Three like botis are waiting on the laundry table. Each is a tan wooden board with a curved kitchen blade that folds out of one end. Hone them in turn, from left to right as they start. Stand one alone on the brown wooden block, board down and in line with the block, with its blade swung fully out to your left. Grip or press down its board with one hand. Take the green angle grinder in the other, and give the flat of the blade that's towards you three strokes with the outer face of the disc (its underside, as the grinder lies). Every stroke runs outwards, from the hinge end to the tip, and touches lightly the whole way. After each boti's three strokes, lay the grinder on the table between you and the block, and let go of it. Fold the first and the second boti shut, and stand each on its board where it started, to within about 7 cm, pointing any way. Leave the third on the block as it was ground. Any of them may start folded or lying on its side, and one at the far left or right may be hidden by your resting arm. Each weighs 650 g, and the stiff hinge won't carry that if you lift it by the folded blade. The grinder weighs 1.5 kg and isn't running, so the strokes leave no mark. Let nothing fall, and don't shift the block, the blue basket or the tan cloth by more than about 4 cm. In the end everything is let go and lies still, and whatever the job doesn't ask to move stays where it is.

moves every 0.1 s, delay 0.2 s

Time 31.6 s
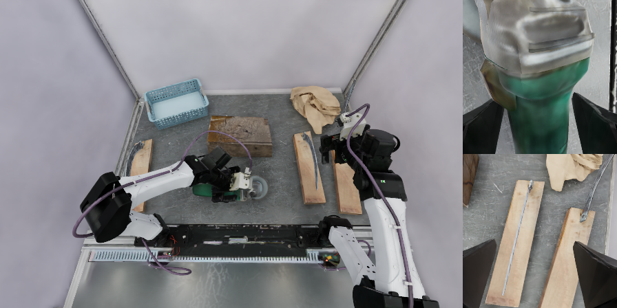C560 R580651347494547588597481516087 L492696320555583493486501401074

L530458558531492484490
L530461555529493485490
L530464551530493485490
L528466546531493486490
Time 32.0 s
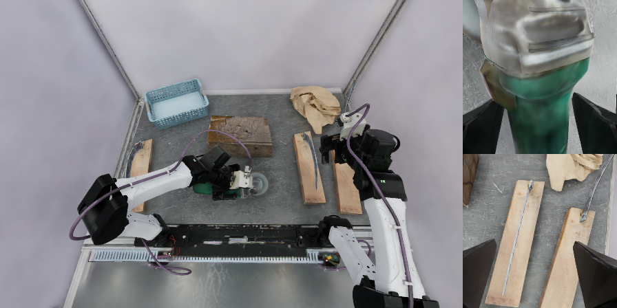C560 R580651347494547588597481516087 L492694324558582500488508401074

L527467540532493486490
L525469535532493485490
L523472533532492486490
L520472532535490485490
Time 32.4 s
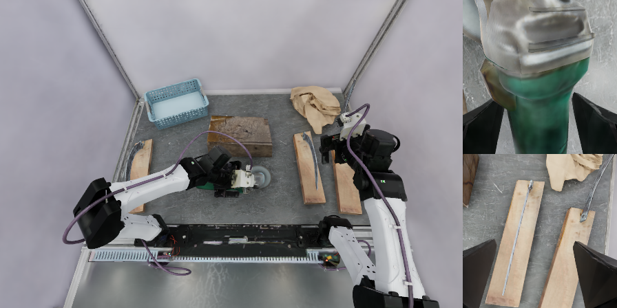C560 R580651347494547588597481516087 L495690326560579512490523403074

L520468534540488484490
L519470530541488484490
L518469526540488484490
L518471525538489484490
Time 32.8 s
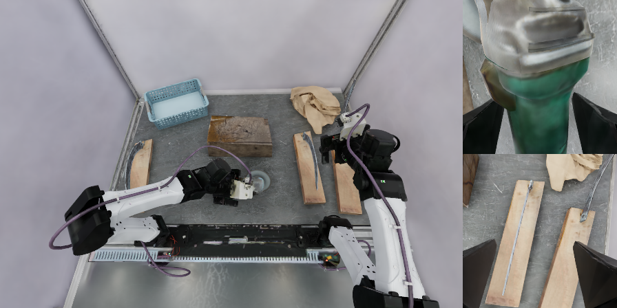C560 R580651347494547588597481516087 L493694322559577523488537408074

L517470527536489484490
L517468529534488483490
L519462536530487481490
L520459538530487480490
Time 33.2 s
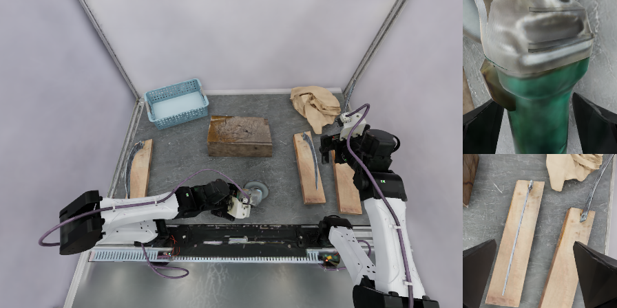C560 R580651347494547588597481516087 L490700315558575530482548414074

L521457538529487480490
L520459535529488481490
L518461532528489482490
L517462532527489483490
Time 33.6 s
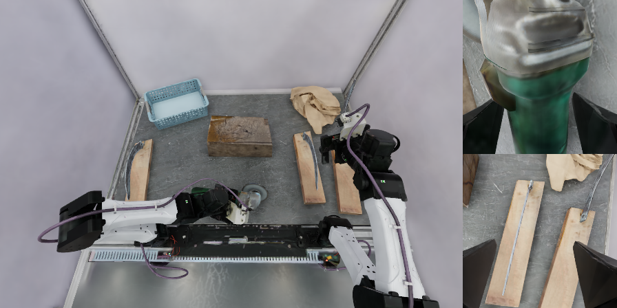C560 R580651347494547588597481516087 L490701315559573535482554418074

L516462532527489483490
L515464531526489484490
L515464531524489484490
L514463532523488484490
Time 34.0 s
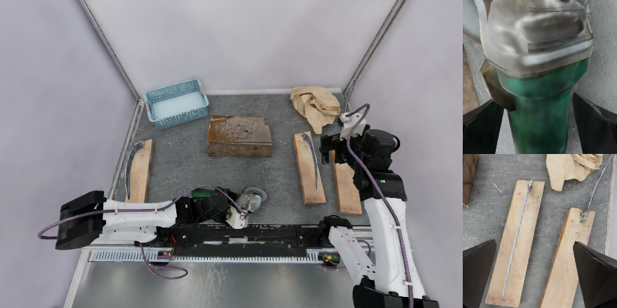C560 R580651347494547588597481516087 L490702314560570539481559422074

L514463532521488484490
L515463532521488484490
L515463532521488484490
L515463532521488484490
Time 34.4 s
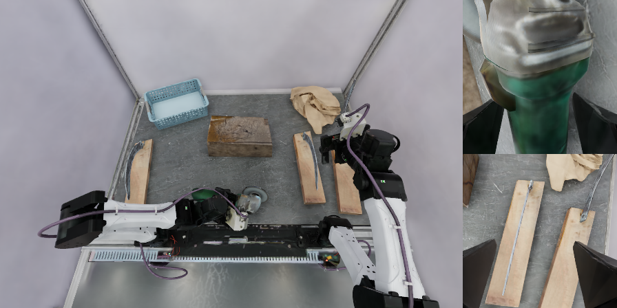C560 R580651347494547588597481516087 L490702314560569539481560422074

L515463532520488483490
L515463532518488483490
L515463531517487483490
L515463529515488483490
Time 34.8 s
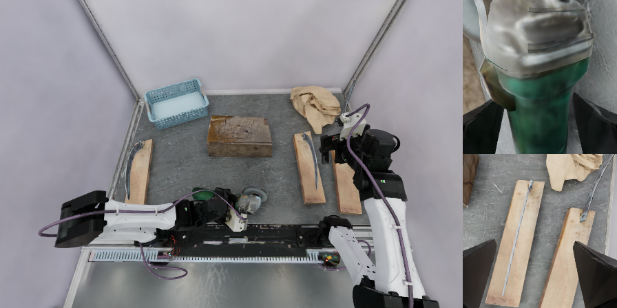C560 R580651347494547588597481516087 L490702315561567543480564426074

L515463526513488482490
L515464523512490482490
L515466519510492483490
L514470515508493485490
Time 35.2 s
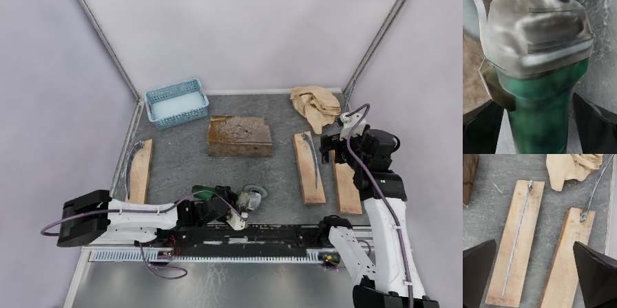C560 R580651347494547588597481516087 L491700317560564548484569429074

L513475512507495487490
L512478509505496488490
L513480507504498488490
L514482505503499489490
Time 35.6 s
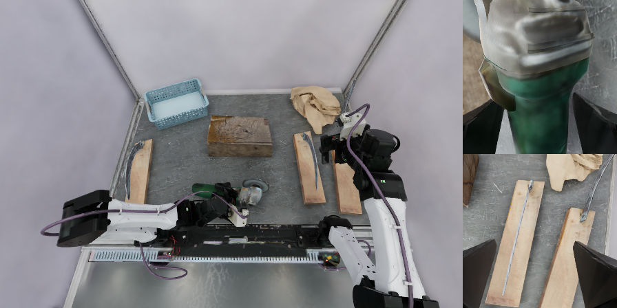C560 R580651347494547588597481516087 L491697320560559554490573432074

L514483503502500489490
L514484503502500489490
L514484503502500489490
L514484503502500489490
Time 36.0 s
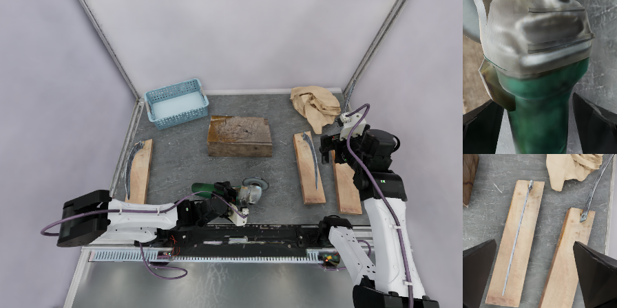C560 R580651347494547588597481516087 L491697320560558555491573432074

L514484503502500489490
L514484503502500489490
L514484503502500490490
L513484503502500490490
L513484503502500490490
L513484503502500490490
L513484503502501490490
L500500500500500500490
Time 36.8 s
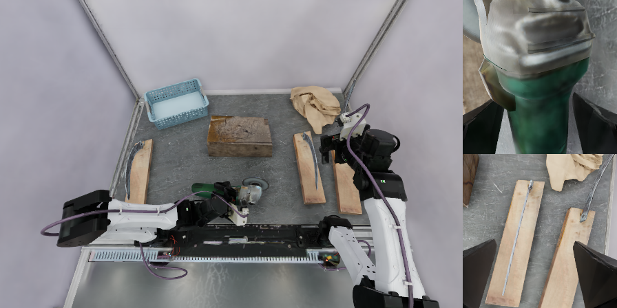C560 R580651347494547588597481516087 L491697320560558555492573432074

hold
hold
L502498500
L504496501
L505495501501500497490
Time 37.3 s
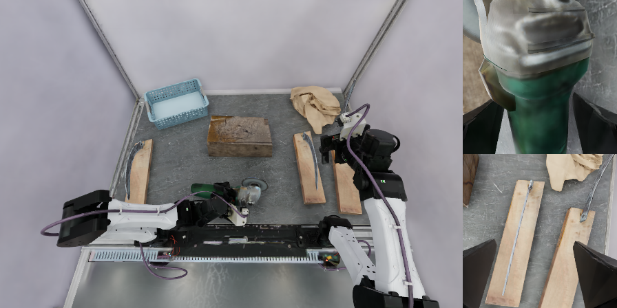C560 R580651347494547588597481516087 L490698320558560555490572432074

L505495502501500497490
L506500502501500495490
L508504502501500494490
L509510502502500493490
L510514503502500492490
L510512502502500493490
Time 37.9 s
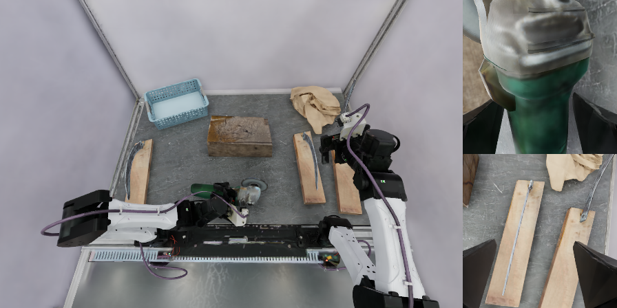C560 R580651347494547588597481516087 L490700320559559555491572432074

L510507502502500492490
L513501503502501490490
L513502502502501490490
L510503502502501491490
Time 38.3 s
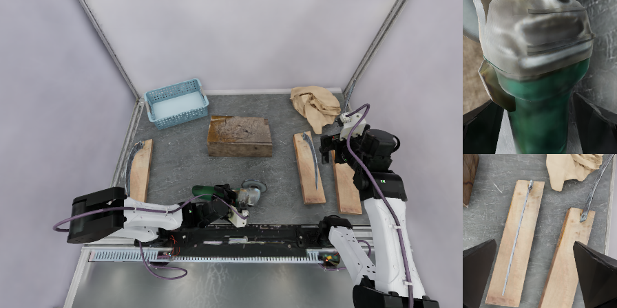C560 R580651347494547588597481516087 L491703320559559556492573432074

L509505501502501492490
L508507500501501493490
L506508500501502494490
L503509498500502496490
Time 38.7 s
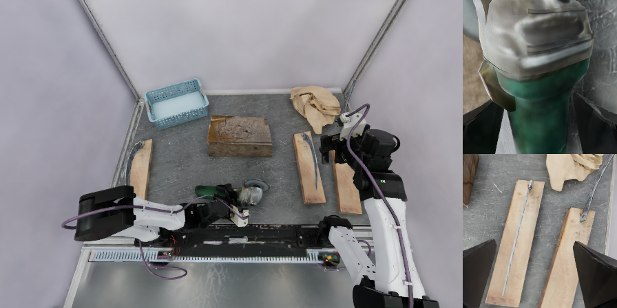C560 R580651347494547588597481516087 L493704321562554557496574433074

L500509497
L498509497
L498510496
L498510496
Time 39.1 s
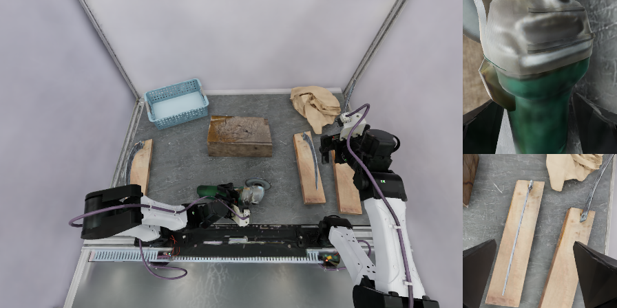C560 R580651347494547588597481516087 L494704322563552558499575434074

L498509496
L498509496498502501490
L498509496497502502490
L498509496497502502490
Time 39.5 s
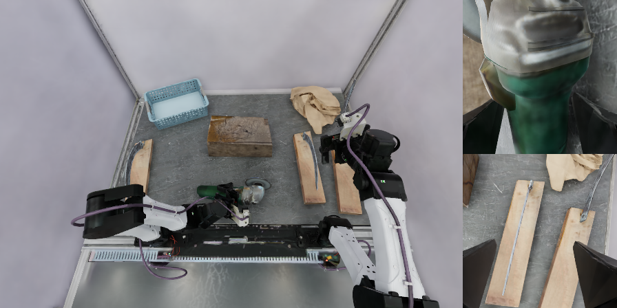C560 R580651347494547588597481516087 L495704322565549558500576435074

L498509496497502502490
L498509495497502502490
L498509495497502503490
L497509495497501503490
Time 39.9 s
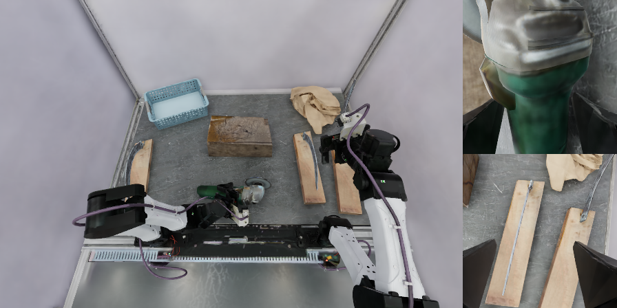C560 R580651347494547588597481516087 L495703322565549558501576435074

L497509496497501503490
L490518493496501507514
L483527491494502511514
L480524489492501512514
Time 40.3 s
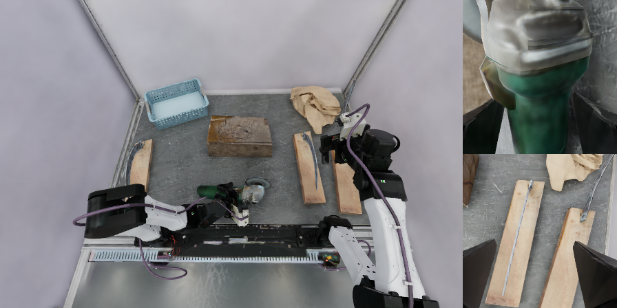C560 R580651347494547588597481516087 L495703322565549558501576435074

L474525485489501515500
L471517483486501514500
L469509482485500514500
L473491486486497512500
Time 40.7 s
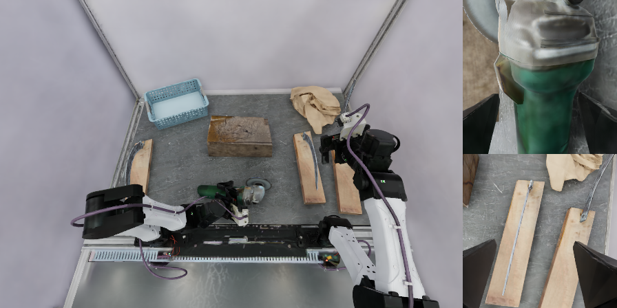C560 R580651347494547588597481516087 L495702321568549555501573432086

L479473492488494509500
L485472496487493514500
L486479497486493521500
L485491497486493528500
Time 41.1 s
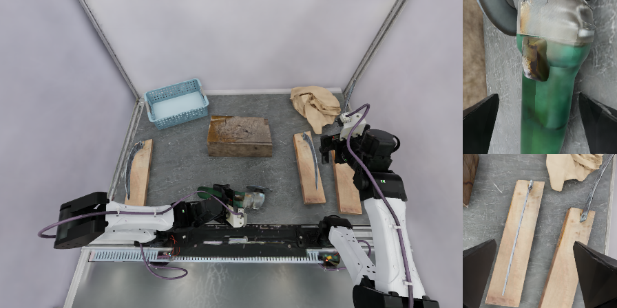C560 R580651347494547588597481516087 L492696316567558546498563423087

L482498495485493532500
L473511493488495530500
L463523490490496528500
L458526489493498524500
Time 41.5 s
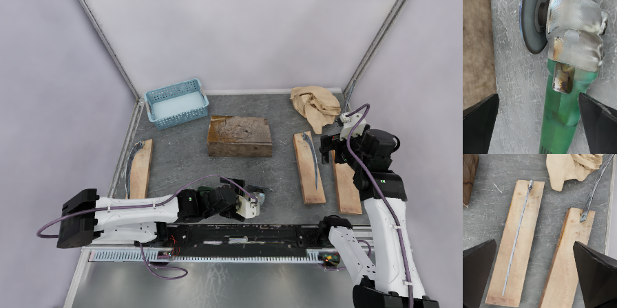C560 R580651347494547588597481516087 L499686317558569543497555417087

L463522491495498520500
L468518492496499517500
L471516493496499516500
L472514494497500515500
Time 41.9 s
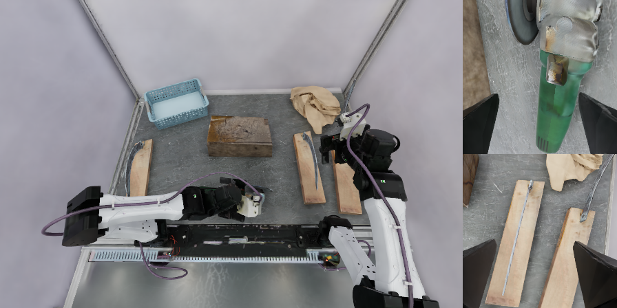C560 R580651347494547588597481516087 L496689316552575541494552415087

L475512495497500514500
L479510496498500512500
L483508497499500509500
L488505498499500507500
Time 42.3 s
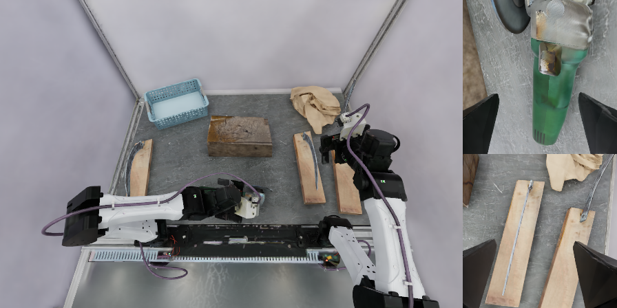C560 R580651347494547588597481516087 L492691315547579540490550414087

L492503499500500505500
L495501499500500503500
hold
hold
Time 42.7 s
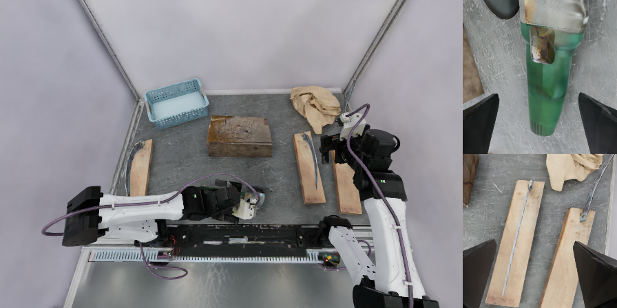C560 R580651347494547588597481516087 L488692315541582540488548413087

L502499500
L502499500
L502499500
L502499500
L502499500
L502499500
L502499500
L502499500
L489495505499497496460
L475490510497493493460
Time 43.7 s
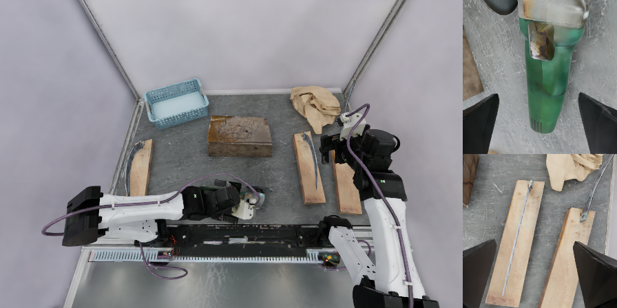C560 R580651347494547588597481516087 L488692315541582540488548413081

L467488513496490491464
L457490512495489491491
L455498508494490493494
L458505504494492495500
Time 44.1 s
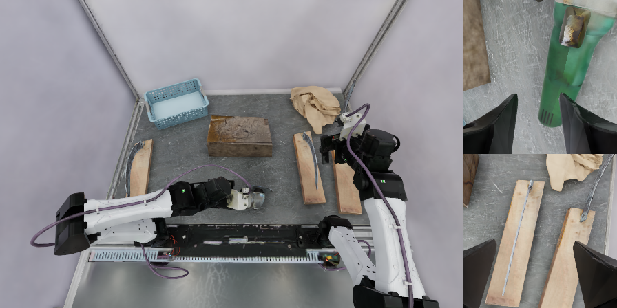C560 R580651347494547588597481516087 L482684322546576546504550414040

L458506503494492494500
L459506502495491493500
L466508500495493494500
L466507499496492493500
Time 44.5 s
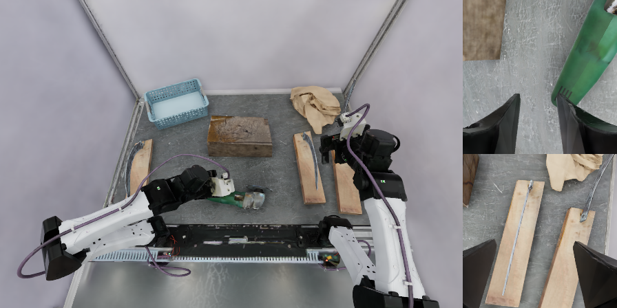C560 R580651347494547588597481516087 L469680327547571552522548415040

L466508499496491491500
L472512497495493494500
L471510497496492493500
L473508496496492491500
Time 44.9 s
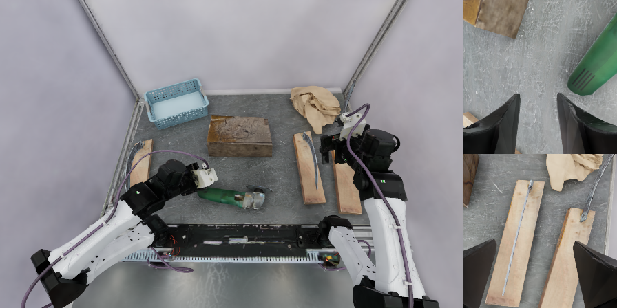C560 R580651347494547588597481516087 L457677332545564562542547422040

L465506497497489488500
L462504497499487487500
L467503494499489486500
L472503492500491486500
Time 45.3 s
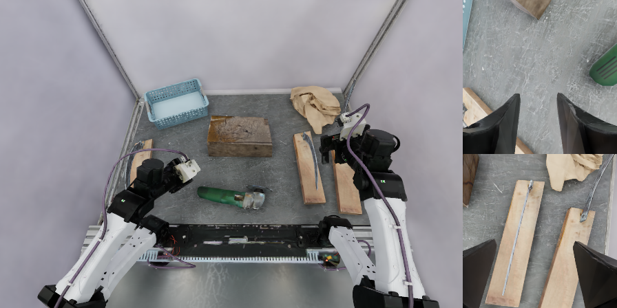C560 R580651347494547588597481516087 L444673334539557573560544433040

L475501492501491485500
L477498492503491484500
L478497493505491484500
L478496494506491484500
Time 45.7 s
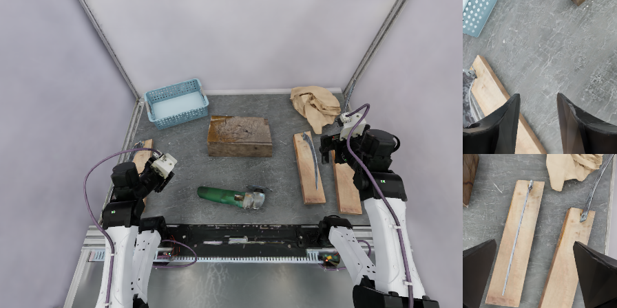C560 R580651347494547588597481516087 L429670334527550583578539451040

L477496495508491484500
L477497497509491484500
L490500499506497487500
L489505501506498487500
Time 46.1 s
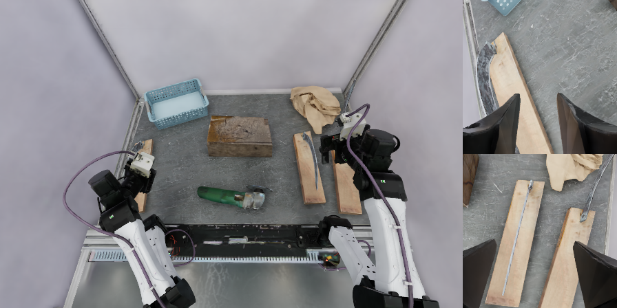C560 R580651347494547588597481516087 L413667333509540591592531477040

L483507502507497488500
L478508501507495489500
L473513500507494489500
L476514501507496489500
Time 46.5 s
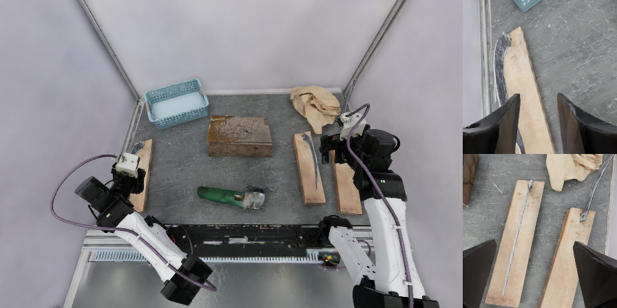C560 R580651347494547588597481516087 L406668332503537593596524488040

L476515501508496489500
L485511501507498492500
L492513501506500492500
L496513500506500492500
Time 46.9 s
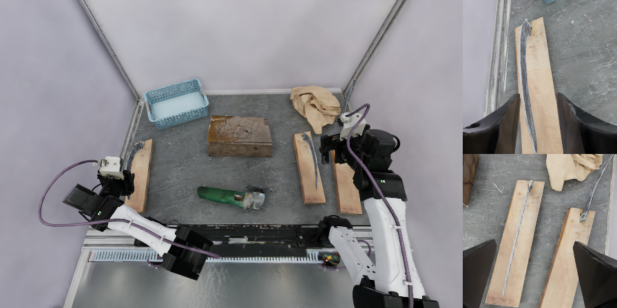C560 R580651347494547588597481516087 L396671331496534594599517498040

L496516499505499490500
L500516499504500490500
L503513500504501490500
L503511500504501491500
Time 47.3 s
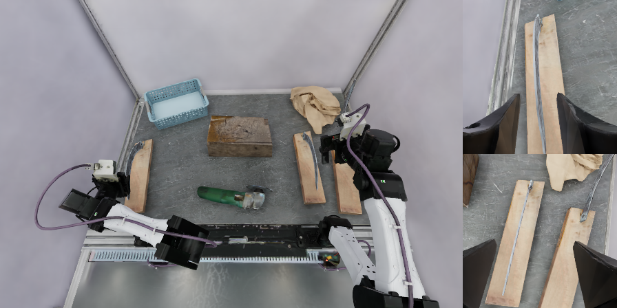C560 R580651347494547588597481516087 L392674331493533594599514503040

L503512500504500490500
L504514500504500490500
L505514500504500490500
L504513500504500490500
